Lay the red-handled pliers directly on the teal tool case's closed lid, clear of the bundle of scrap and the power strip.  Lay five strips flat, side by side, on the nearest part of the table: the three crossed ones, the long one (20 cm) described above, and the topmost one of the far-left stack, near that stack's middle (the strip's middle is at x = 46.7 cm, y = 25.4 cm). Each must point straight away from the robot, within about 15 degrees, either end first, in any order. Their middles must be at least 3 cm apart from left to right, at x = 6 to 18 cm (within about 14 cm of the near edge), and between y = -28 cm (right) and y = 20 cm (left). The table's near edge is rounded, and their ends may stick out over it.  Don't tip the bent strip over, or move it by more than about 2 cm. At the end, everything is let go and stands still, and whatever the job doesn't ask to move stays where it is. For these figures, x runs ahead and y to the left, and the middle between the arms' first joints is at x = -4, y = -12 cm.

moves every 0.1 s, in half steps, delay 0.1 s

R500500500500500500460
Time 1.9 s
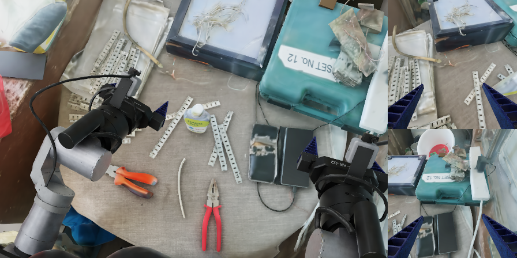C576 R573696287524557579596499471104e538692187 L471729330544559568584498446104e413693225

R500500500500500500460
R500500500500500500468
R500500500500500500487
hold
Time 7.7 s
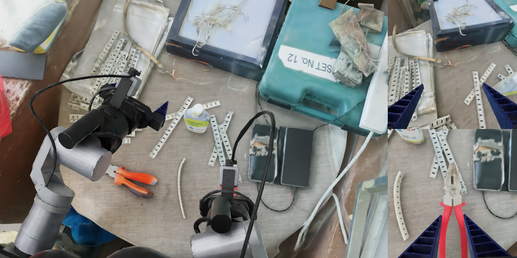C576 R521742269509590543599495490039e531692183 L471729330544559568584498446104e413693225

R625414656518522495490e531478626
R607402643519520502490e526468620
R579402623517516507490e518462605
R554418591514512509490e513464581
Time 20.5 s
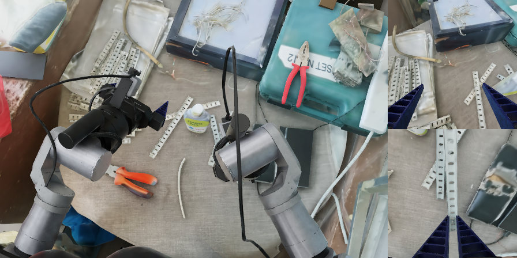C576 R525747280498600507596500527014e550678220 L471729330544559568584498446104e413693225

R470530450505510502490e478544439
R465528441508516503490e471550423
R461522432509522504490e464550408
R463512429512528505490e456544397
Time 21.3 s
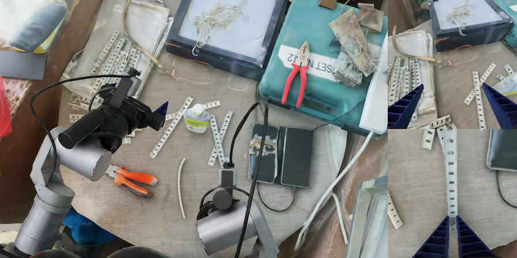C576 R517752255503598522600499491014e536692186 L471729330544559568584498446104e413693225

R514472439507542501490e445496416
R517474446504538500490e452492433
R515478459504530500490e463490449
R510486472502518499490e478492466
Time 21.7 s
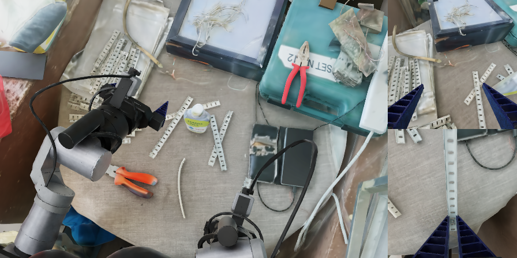C576 R520747244510596525593500463014e526692170 L471729330544559568584498446104e413693225

R503494489500508500490e491496487
hold
hold
hold
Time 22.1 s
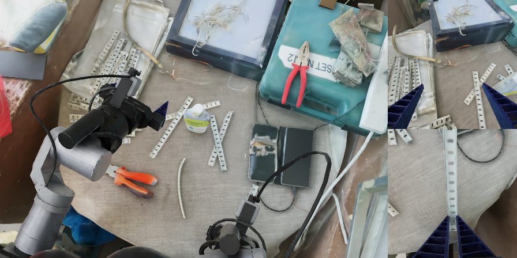C576 R521746241512596525591500458014e524691167 L471729330544559568584498446104e413693225

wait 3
R488530477488500506490e503500501
R468578433464498517490e505502509
R468584420460500518490e506502512
R487542457478502509490e503502505
R500510491
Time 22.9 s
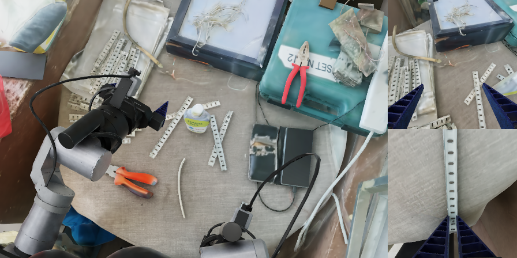C576 R516758230502600505591500458014e524691168 L471729330544559568584498446104e413693225

hold
hold
hold
R500500500500498500514
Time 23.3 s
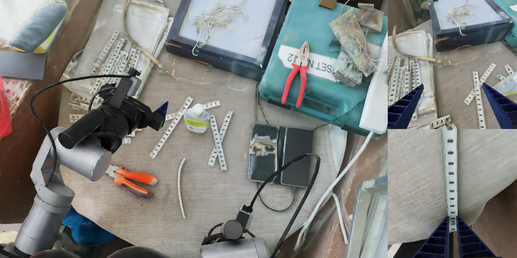C576 R516758230502600504590500457014e524692168 L471729330544559568584498446104e413693225

R500500500500498500512
R500500500500500500508
hold
hold
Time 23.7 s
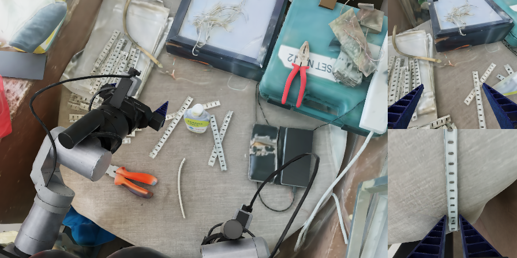C576 R516758230502600504591500458024e525691168 L471729330544559568584498446104e413693225

hold
R507454514516500492500
R512408528531500486500
R503434519521498493500e523496484
R498480505506498499500e521500498
R504498500
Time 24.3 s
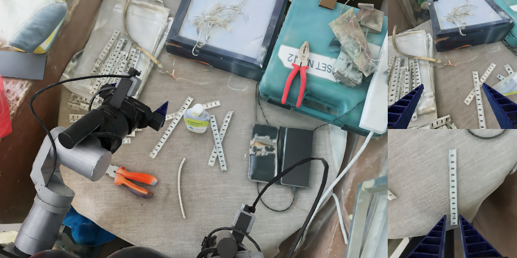C576 R517747233507598517591501458024e526691165 L471729330544559568584498446104e413693225

hold
hold
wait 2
R499504507500498500500e502502508
R496512531502488499500e510506529
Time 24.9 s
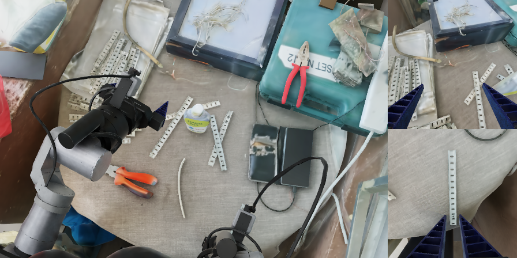C576 R518747234508598517591500459024e528691166 L471729330544559568584498446104e413693225

R493522564504476500500e523512558
R493526591504468500500e531512583
R497526612504464498500e538506604
R500522626504462498500e538498618
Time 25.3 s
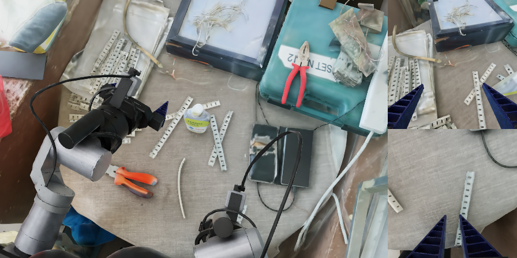C576 R516751247504598520597501476024e533692178 L471729330544559568584498446104e413693225

R502512631505464497500e535486621
R507500627505470497500e531476617
R508490620504474498500e525468609
R508484604504480498500e518466592
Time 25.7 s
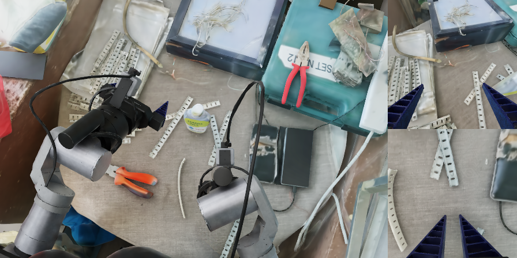C576 R516753273499597524600501501024e540689200 L471729330544559568584498446104e413693225

R505484580504486500500e511470569
R502488548503490501500e505480540
R501494520e500492518
R498498505
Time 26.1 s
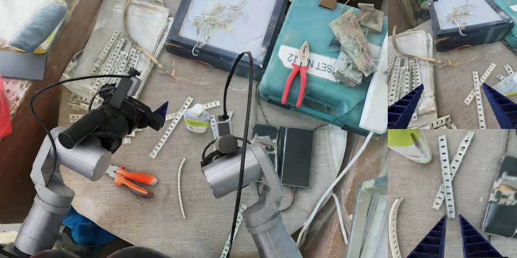C576 R518751287497597526599500510024e543684213 L471729330544559568584498446104e413693225

R496498502
R495498503
R495498503
hold
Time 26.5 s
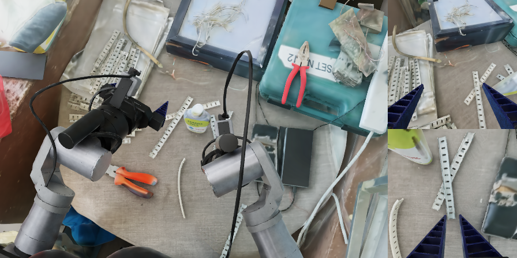C576 R517751287497597526599500511024e542684213 L471729330544559568584498446104e413693225

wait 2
R498516501e496502500
R496544500e492504497
R496552497e492504497
R499530494e495502498
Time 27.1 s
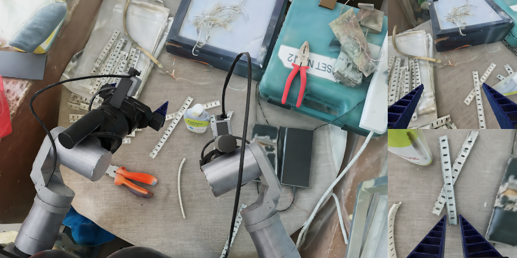C576 R517755288497596526599501511024e542685213 L471729330544559568584498446104e413693225

R501508497
hold
hold
hold
R501502497499500498482
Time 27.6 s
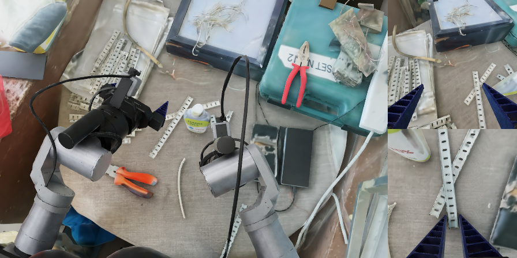C576 R517758287497597526599500511024e541685213 L471729330544559568584498446104e413693225

R499500498500500500482
R499500498500500500492
R500500500500502500493
R503500501500502500493
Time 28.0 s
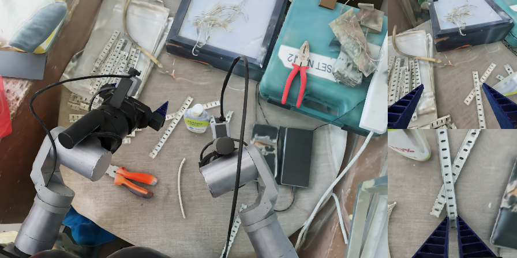C576 R516758287497597526599500511015e541685213 L471729330544559568584498446104e413693225

R502500499500500500493
R504452491500506500490
R509402482500512500490
R506428495503508501490
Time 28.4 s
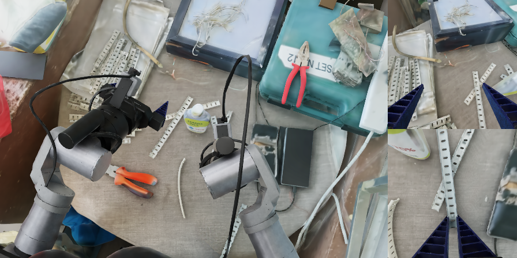C576 R517752285498597525600500507015e542685213 L471729330544559568584498446104e413693225

R501476502e522490507
Re519492506
R504498503
hold
